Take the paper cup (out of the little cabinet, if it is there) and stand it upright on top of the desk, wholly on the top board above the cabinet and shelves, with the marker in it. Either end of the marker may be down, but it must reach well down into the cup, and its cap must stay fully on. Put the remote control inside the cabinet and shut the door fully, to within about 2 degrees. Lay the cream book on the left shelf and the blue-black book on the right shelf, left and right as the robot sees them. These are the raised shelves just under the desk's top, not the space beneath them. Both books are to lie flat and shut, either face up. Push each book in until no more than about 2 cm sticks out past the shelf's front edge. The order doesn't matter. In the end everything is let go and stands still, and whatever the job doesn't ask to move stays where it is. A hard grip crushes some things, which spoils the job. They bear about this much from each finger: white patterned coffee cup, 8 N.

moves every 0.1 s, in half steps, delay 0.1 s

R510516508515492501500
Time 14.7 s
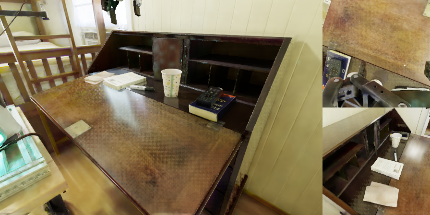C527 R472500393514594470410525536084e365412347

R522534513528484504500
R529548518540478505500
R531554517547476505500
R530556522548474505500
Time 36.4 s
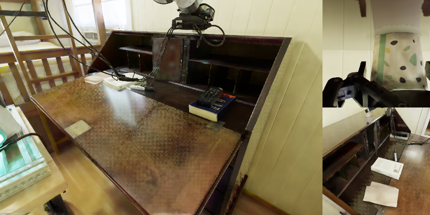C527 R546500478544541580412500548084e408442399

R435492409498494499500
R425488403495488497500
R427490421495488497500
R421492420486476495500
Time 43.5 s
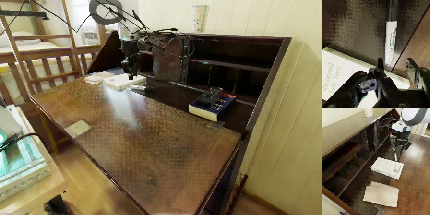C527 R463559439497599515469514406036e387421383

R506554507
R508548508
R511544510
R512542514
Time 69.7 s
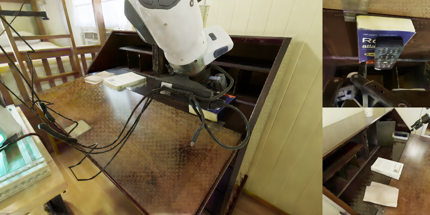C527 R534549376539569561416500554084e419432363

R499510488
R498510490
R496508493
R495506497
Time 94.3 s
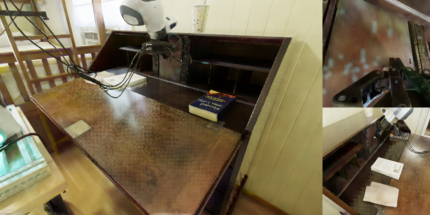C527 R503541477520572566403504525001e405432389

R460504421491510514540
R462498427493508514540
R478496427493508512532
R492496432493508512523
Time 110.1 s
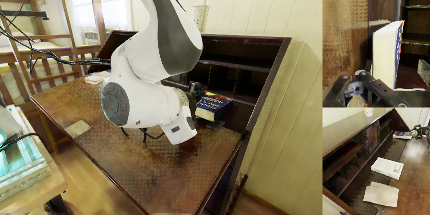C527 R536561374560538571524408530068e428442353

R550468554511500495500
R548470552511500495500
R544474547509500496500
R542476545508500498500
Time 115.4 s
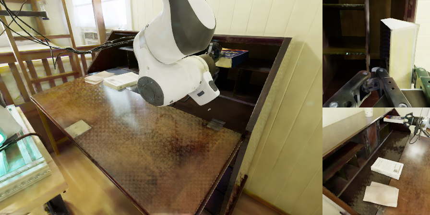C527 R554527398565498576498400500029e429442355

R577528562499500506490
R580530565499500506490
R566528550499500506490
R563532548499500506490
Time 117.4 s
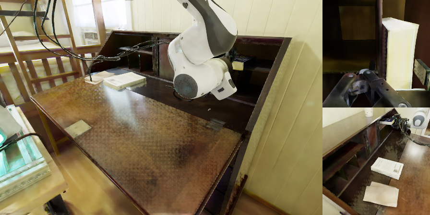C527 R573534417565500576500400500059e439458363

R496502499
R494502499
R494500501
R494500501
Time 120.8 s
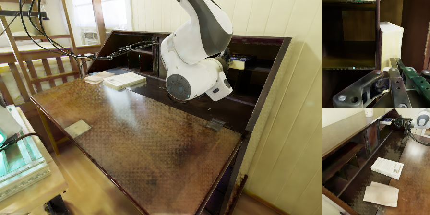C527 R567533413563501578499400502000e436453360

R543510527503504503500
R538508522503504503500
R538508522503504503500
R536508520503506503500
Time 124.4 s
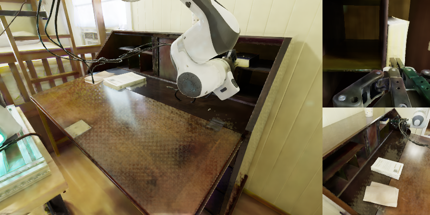C527 R573535415563505578500400507000e438458363

R408496461463474484540
R421496478470478487540
R415498504472478486533
R407502531470478487524
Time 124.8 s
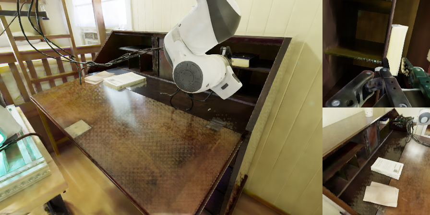C527 R565535409558514581494402520026e435451362

R408508543470478487514
R406508552468478487505
R406510554466478488500
R408510553464478488500
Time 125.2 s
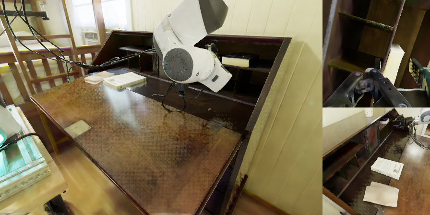C527 R552536416550523583487407533045e429444364

R406508554464478486500
R406508552464478486500
R407508549466478486500
R407508549466478486500
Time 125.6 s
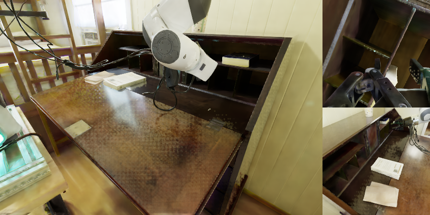C527 R540538424544534583479414546045e422437368

R407508549464478486500
R411506550464478486500
R410506553466476486500
R410504553465476484500
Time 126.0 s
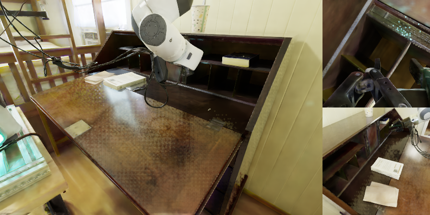C527 R529539431540543581472422556045e416432371

R411506550466476486500
R412506552466476486500
R414504552465476484500
R416504551467476483500
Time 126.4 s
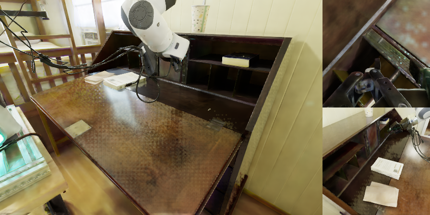C527 R517541439535554576464433564045e409428373

R416504551467476483500
R416504553468476485500
R420502552468476485500
R420502552468474485500
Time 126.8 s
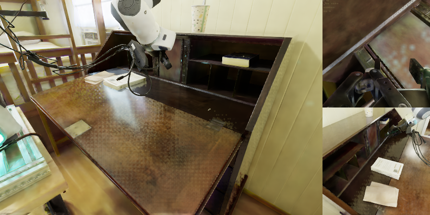C527 R504542447532564570455445570045e403425376

R420502552466474486500
R422502552468476485500
R422502554468478487500
R421502556468478487500
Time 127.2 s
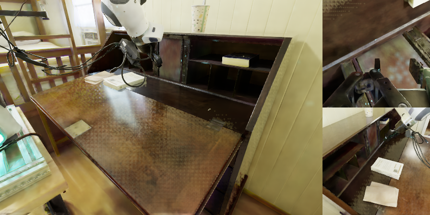C527 R490544456529574561443462573045e397423379

R425502555470478489500
R423500558470480489500
R423502558470480489500
R425502557470480489500
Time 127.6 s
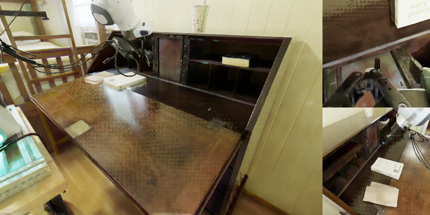C527 R479545464527582551435477572045e392422382

R421504558470480489500
R423504558470480489500
R428506550472482488500
R444516551477484489500
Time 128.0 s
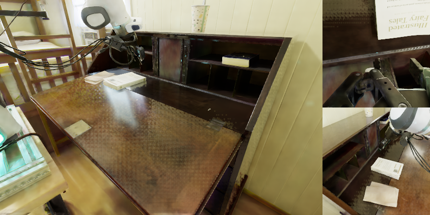C527 R468546472527587541428489569045e387422385

R462522548482488492500
R483526541484490494500
R505534536488492495500
R518536533491494496500
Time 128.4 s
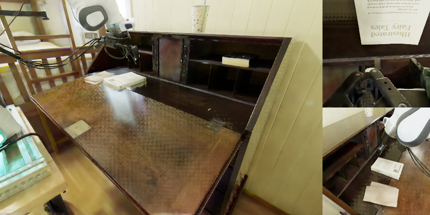C527 R460548477528589535425497566045e383423389

R527532535493494498500
R527528535495494497500
R527526535496494499500
R523526536498494499500
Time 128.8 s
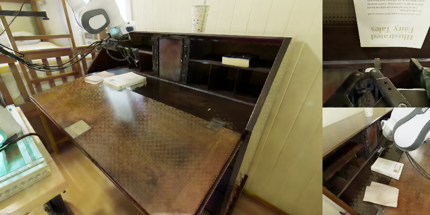C527 R462552479529590534425499566045e383425392

R521524536498494499500
R519524537498494499500
R516520533498494499500
R513518530
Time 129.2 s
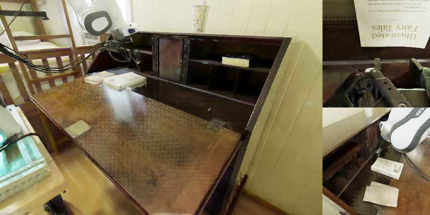C527 R463553480529590533425500566045e384426394

R512514526
R510512526
R510510524
R510508524
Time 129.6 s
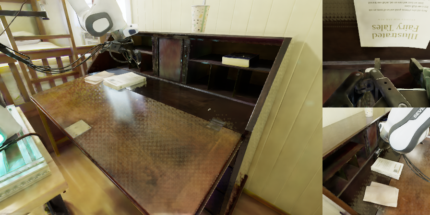C527 R464554481529590533425500566045e385427396

R509508520
R507508513
R504506507
hold
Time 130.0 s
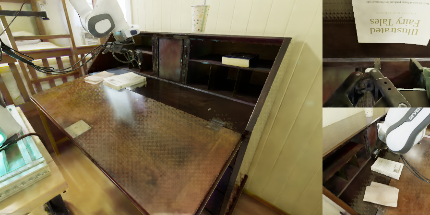C527 R465555484529590533424501564045e386429398

hold
R495496497
R495496497
R497496497
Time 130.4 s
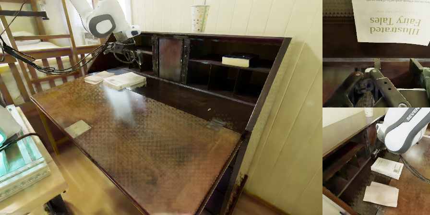C527 R465556484529590533423501564045e386429398

R497496497
R497496497
R497496497
R497496497
R497496497
R497496497
R497498495
R497500495
R497502495
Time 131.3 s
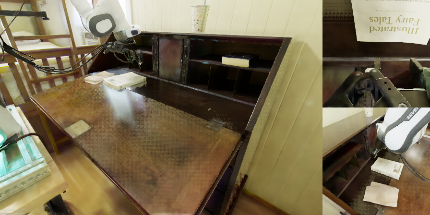C527 R465555484528590533423500564045e386429398

R499502494
R499502496
hold
hold
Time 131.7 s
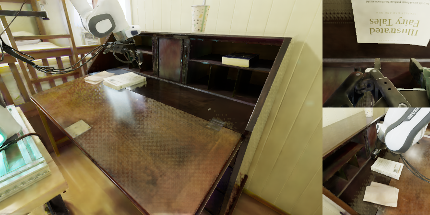C527 R465555483528590533423500564045e386429398

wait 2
R506518507
R511536512
R515552519
R523564525
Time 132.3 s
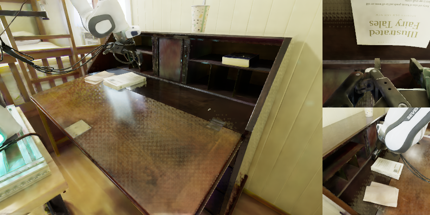C527 R464557483527590533423500564045e387429398

R528564532
R532562538
R534558539
R534556539
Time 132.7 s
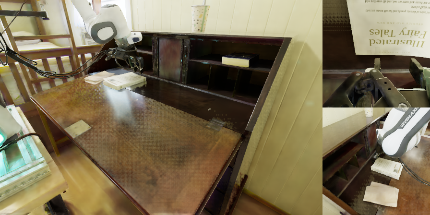C527 R465565484526591532423500563045e390433402

R529544534
R524532529
R510520514503500497500
R496514501501498498500
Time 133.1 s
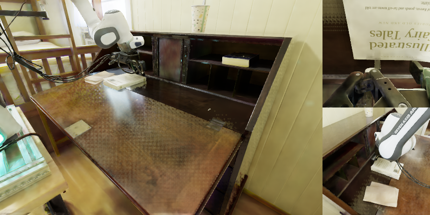C527 R467569486526591532423500563045e393436404

R483512490500494500500
R474510479498492500500
R462510470493486504500
R452510464489482507500
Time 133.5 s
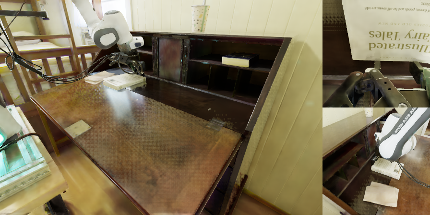C527 R465569485525591533420500560045e393436403

R445512462484478510500
R441512461482476512500
R443510460482474511500
R446510457482474509500
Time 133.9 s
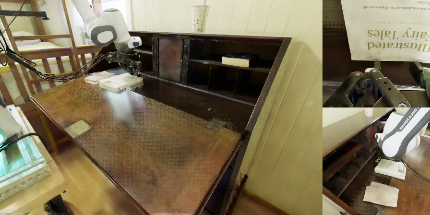C527 R458569482518594530414499552045e392433400

R460510464485482506500
R475510473488490503500
R485508481492494502500
R490510486492496502500
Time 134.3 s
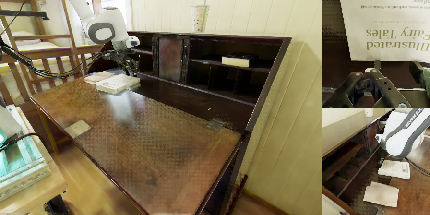C527 R454569479514595527411500546045e391431398

R497502495494498501500
R503494503494498501500
R504468507
R506442509499504502500
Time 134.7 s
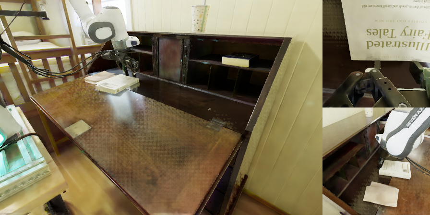C527 R454568478512596526410500543045e390430397

R496430499505514511523
R485428489509522520523
R473436472513530530520
R465446457517536535511
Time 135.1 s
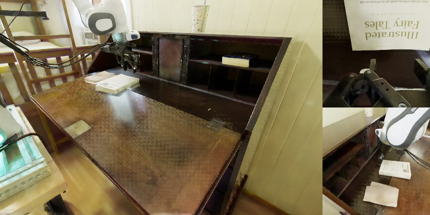C527 R453560478508596527412494548062e388426393

R459452450520538538500
R457456449522536538500
R456460447522534538500
R458462444522534538500
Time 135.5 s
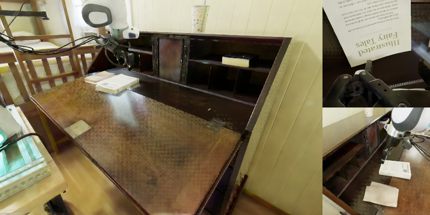C527 R446553469493593537428470562068e386420382

R461468442520536538500
R465472441520536538500
R468478438519536537500
R472484435519536537500
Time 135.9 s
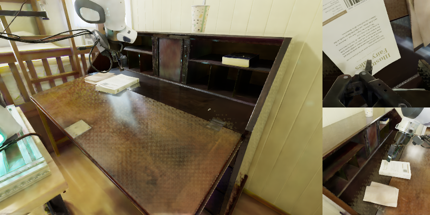C527 R440550460482586548448450569068e384417373

R475486432519536537500
R477488429520538538500
R479488429520538538500
R481488429519538537500
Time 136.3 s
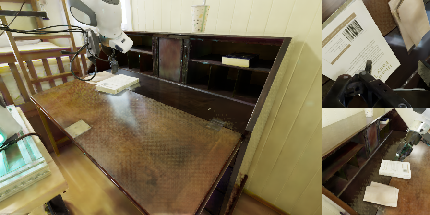C527 R436549451475577558469437571068e383415367

R481488430519538537500
R481488430519538537500
R481490430519538537500
R483492430519540537500
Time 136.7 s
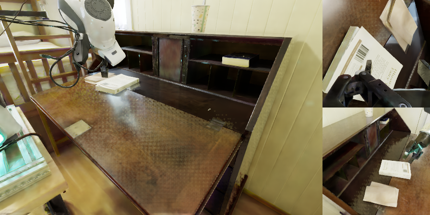C527 R430548439472564572498425566068e381414361

R489508437521538528500
R493524444521538520500
R497552455520536507500
R502572465518532500500
